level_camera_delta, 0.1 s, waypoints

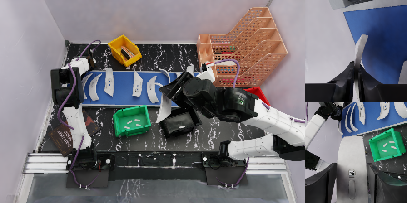R 59 585 363, -46 49 75, 66 75 -9, 45. L -439 877 638, -69 67 27, 60 74 -30, 3. Camera 946, 1 87 49, 100 -1 0

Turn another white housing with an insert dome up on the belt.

R501499500500501500456 L494506498500499502497
